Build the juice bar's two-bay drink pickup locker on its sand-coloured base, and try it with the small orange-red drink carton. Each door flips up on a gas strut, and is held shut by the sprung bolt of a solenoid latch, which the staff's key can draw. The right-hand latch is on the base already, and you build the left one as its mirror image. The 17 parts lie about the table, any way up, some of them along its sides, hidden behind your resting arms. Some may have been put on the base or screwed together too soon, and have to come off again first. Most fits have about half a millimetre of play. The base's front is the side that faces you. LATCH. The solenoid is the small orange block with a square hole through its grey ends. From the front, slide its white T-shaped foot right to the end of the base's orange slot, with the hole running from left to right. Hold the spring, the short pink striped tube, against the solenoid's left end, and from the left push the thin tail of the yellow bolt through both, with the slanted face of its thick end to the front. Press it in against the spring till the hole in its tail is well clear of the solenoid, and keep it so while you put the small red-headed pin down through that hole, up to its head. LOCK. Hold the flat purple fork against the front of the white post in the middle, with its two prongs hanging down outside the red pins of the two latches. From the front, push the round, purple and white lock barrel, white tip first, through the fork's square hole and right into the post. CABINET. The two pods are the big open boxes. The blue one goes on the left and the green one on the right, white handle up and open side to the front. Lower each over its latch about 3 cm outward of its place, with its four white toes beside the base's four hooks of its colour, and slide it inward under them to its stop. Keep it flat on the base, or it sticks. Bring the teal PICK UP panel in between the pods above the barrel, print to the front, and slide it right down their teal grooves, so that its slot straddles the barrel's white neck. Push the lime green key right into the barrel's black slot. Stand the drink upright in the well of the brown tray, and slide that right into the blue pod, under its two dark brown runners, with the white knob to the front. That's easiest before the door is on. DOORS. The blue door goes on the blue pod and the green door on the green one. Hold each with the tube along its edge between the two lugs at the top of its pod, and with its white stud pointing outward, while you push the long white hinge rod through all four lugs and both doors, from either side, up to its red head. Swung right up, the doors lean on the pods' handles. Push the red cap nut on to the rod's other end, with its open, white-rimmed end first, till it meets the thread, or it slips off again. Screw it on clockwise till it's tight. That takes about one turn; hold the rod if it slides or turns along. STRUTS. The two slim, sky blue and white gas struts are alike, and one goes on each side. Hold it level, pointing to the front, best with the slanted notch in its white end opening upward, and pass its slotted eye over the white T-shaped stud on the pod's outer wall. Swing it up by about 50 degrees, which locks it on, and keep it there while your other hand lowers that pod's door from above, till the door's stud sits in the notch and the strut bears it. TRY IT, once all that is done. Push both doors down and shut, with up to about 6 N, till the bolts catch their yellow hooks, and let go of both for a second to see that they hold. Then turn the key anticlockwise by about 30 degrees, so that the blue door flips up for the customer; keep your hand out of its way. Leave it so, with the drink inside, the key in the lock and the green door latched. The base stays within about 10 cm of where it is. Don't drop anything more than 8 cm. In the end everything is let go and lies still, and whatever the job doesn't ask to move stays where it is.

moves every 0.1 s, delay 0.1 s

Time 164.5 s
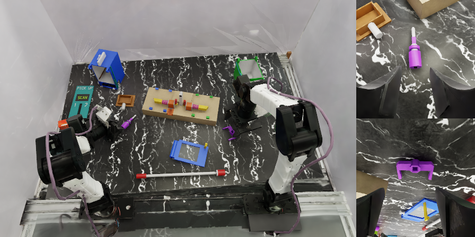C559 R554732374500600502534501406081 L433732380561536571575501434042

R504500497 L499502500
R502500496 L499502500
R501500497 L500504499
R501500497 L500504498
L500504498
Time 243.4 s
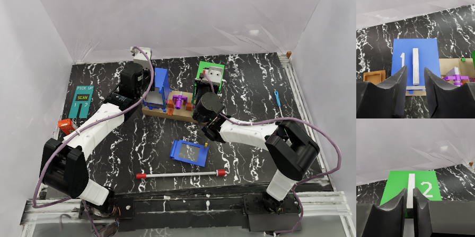C559 R527671399522486596597505478010 L471680406519531593598500480024

R501518497497499495491
R501517497497499495491
R501518497496499495491
R500519497496499495491
R500516497496499495491
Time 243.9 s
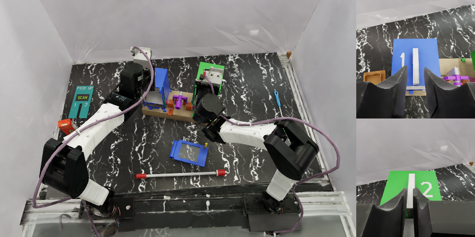C559 R527672399522486596597504478010 L471680406519531593598500480024

R499510498497499497491
R499504499
R499502500
hold
hold
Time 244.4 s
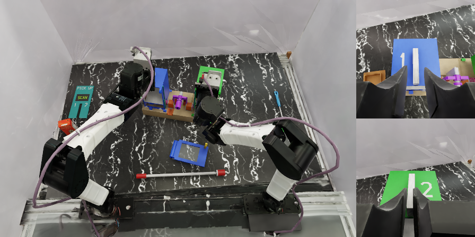C559 R527676398522487597598501478010 L471680406519531593598500480024

hold
hold
hold
R500498500
R500498500
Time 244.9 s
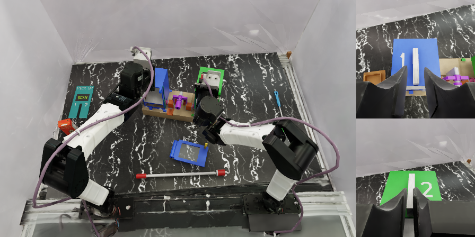C559 R527676398521488597598499479010 L471680406519531593598500480024

R499502500
R499506500
R499509500
R499510500502499501491
R498509501502499502491
R498509501503499502491
R498507501503500502491
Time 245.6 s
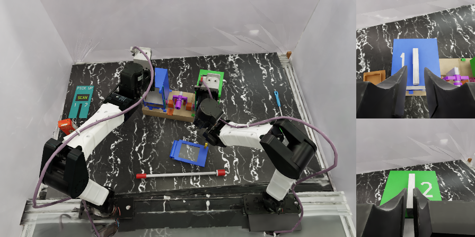C559 R527680398520489597598498479010 L471680406519531593598500480024

R498506501503500502491
R498504501502500502491
hold
hold
hold
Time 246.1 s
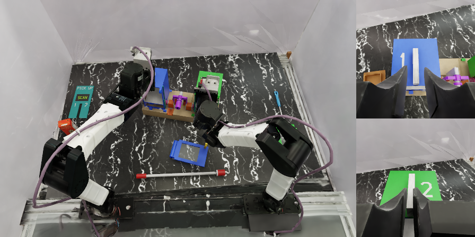C559 R527682398520488597598499480010 L471680406519531593598500480024

R500501500
R500502500
R500505500
R500505500
R499505500501501501491
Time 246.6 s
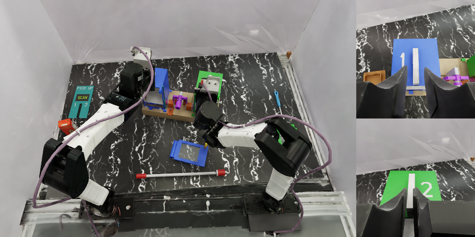C559 R527682398520487597598500480010 L471680406519531593598500480024

R499505500
R500504500
R501502500
R502500500
R502500500
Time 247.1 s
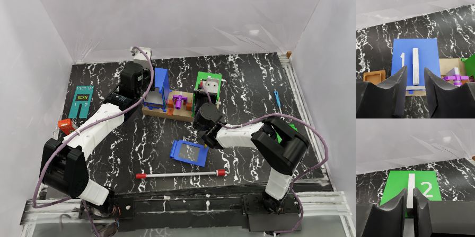C559 R526684398520487597598501480010 L471680406519531593598500480024

R502501500
R502501500
R502501500
R502501500
R502500500
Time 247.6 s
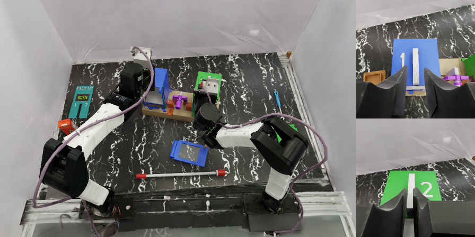C559 R526684398520487597598502480010 L471680406519531593598500480024

hold
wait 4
R500501500
R500503500
R500504500
R500505500
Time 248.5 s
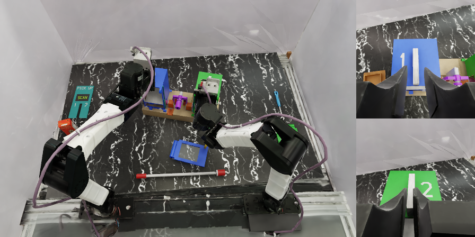C559 R526684398521487597598501479010 L471680406519531593598500480024

R502506501500500499491
R503506501
R503506501
R502505501
R501503500
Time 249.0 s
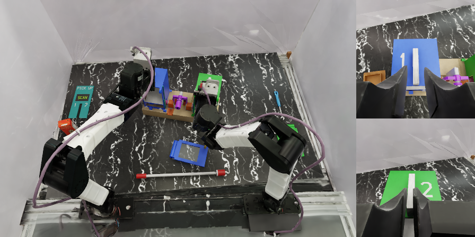C559 R526686398521487597598501479010 L471680406519531593598500480024

R500502500
hold
hold
R501501501
R501502501
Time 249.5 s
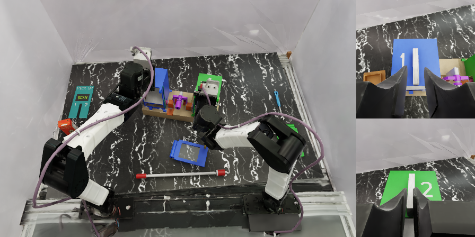C559 R527686398521487597598501479010 L471680406519531593598500480024

hold
hold
hold
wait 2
R499499500499499500516 L506498503497504498500
R499500500499499500516 L512495507494508495500
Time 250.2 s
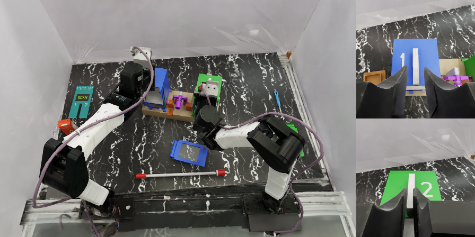C559 R526687398521487597598501479010 L471680406520531593598499480024

R499500500499500500514 L506496510489507491500
L496506512483505489500
R501485498 L482521510477500489500
R500470497499500500500 L474528508474497488500
R500470497 L483528502478498491500
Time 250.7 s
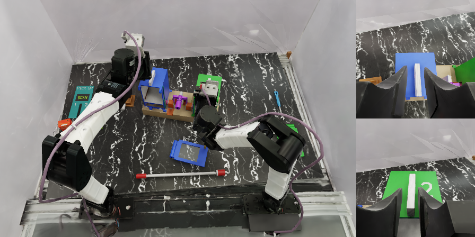C559 R526686398519487597598499480025 L468672413526533591597487477024

R500469485498498505500 L480532500479497491476
R499479473495496507500 L476535499479495492476
R499490473493496506500 L478533500482495494486
R499501464491495508500 L473537501483493497500
R501514460489495508500 L473540498483493499500
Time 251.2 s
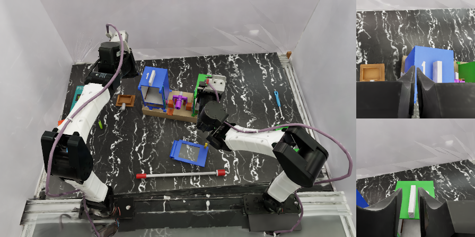C559 R526672391515488598599510486025 L455678415521547586596475490000

R502523462488495506500 L477539498485494500500
R504522463488495507500 L474543497484494502500
R506521467488495508500 L470545496485493504500
R507524468488495508500 L469546495485493505500
R507528471487494509476 L469552494483494505500
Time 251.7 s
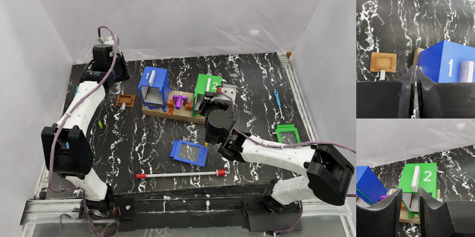C559 R526674379506498600598520495025 L446686416514556582597476499000

R507531475487494509476 L470559492480495504500
R506533478487493508485 L472564491478497504500
R507538480486491510500 L486565492477502499500
R508540482486489512500 L500559494477508494500
R510543486485488515500 L515550497478513487500
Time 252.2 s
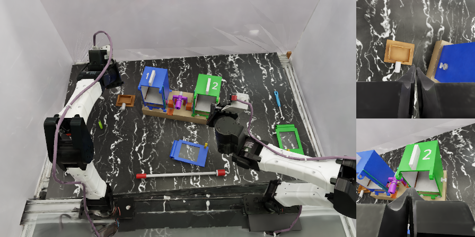C559 R528681369492511599593536503000 L436704416509571570597478509000

R511544490485488516500 L524541497480515483500
R511545494485488517500 L528537494480516480500
R507545495485486517500 L529536490480516479500
R506544496485485518500 L529533488480515478500
R504541496485484519500 L527532485480514478500
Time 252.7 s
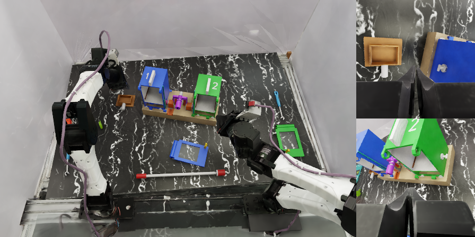C559 R535695367478523595584553507000 L442714420531576556592462501000

R501536497487484521500 L525528483481512478500
R499531497488483522500 L524524483482511479500
R497527498490482523500 L521521483483510479500
R497525500490482523500 L520518484483509480500
R496523503491481524500 L518517484484508480500
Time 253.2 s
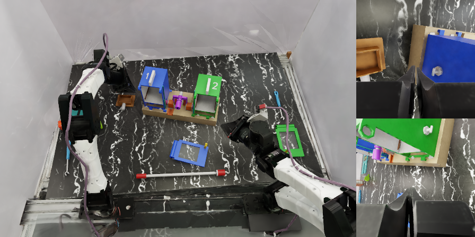C559 R542713368459535584568573503000 L449722420555574540581441498000

R495518505493481524500 L517515483484508481500
R495513511495481524500 L515514483485507481500
R495508515497481524500 L514513483485507481500
R495498523500482523500 L513512483485506481500
R495492532502484522500 L513511484485505481500
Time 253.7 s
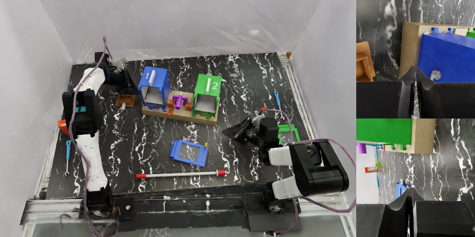C559 R544729370437540567547588492000 L453726420569566530570428499000

R494483542504485520500 L513510484485505481500
R495484544504487518500 L512508484486505481500
R496487540501488515500 L511507485486504481500
R498491537499490513500 L510507485486504481500
R499494533497492512500 L513505484487504485500
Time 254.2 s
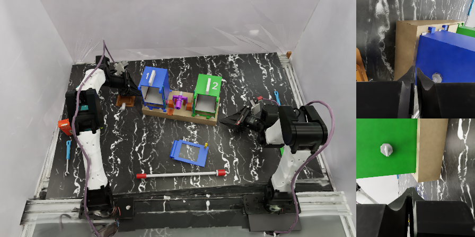C559 R543728385423526558529596496000 L455728419578558524559419502000

R499497531496493511500 L516504484489503488500
R500499530495494510500 L519502482490503491500
R501499530495494509500 L520501482491502492500
R497498522497496507500 L523501481490503493500
R493499513497497505500 L525499480491503493500
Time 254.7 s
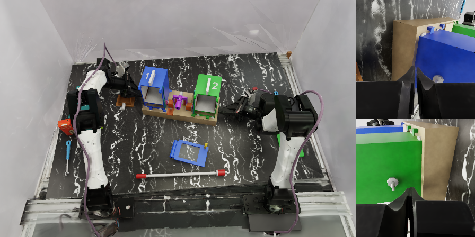C559 R541727398415518549518598495000 L458730418582553520553415505000

R489501505497499503500 L524494482492503493500
R486500504 L522494482493502493500
R483499506501499501500 L523490482493502493500
R481499507 L524489482493503493500
R482500509501500500500 L523489483493503494500
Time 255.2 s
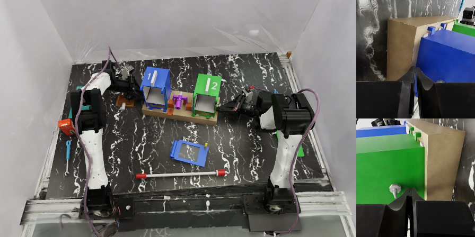C559 R538727398414517547515599492000 L462731417583552519552415506000

R481500509 L518490484494503494500
R482500508 L502491487494502495500
R487501507 L487491491495501496500
R503502506 L476491494495500496500
R517503505500502500500 L469492497496500497500
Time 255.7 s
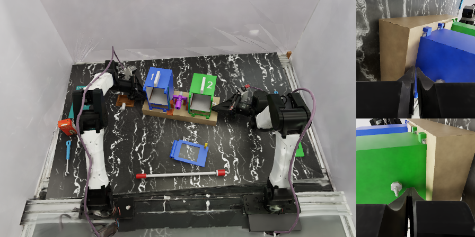C559 R534726398413517546515599492000 L463729417584552519552415505000

R525504503 L465496493494500496500
R528504501500502499500 L469502486491501496500
R526505500 L477505480489503495500
R516505497 L488506479489503495500
R512503494 L498505480490503494500
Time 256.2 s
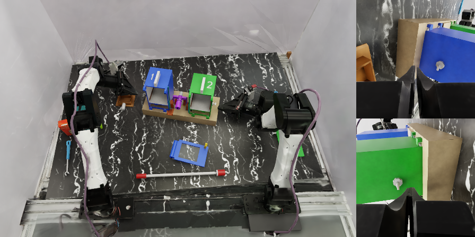C559 R542726399414516549514599492000 L448726420582553523553416504000

R511501492 L504505481490503494500
R512499492 L507505483490503494500
R513498492 L507505485491503494500
R511495493 L507504486491502494500
R510494493 L507505488492502494500
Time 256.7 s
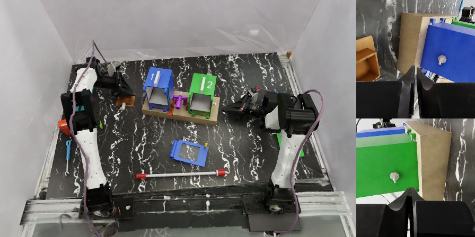C559 R545727397414517548514599491000 L447726418583553521553415505000

R510494493 L505503490494501495500
R509495493 L504500494496501497500
R507496494 L503499497
R504497496 L502499498
R502497496 L501500500
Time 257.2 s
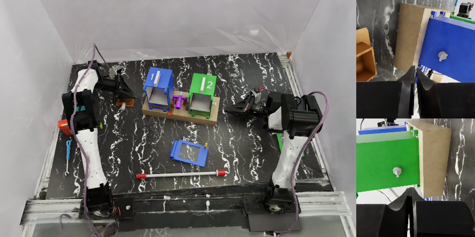C559 R548726396414517548514599491000 L449727415585549516548413511000

R502498497
R502497498
R502497498
R502498499
hold
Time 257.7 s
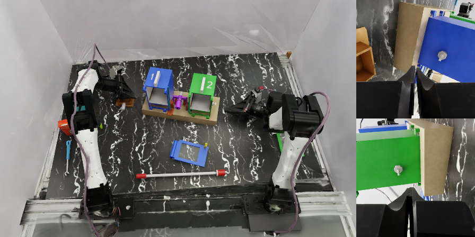C559 R549725395414517548515599492000 L449727415585549516548413510000

hold
hold
hold
hold
L485498500505498507500
L471495499508497514500
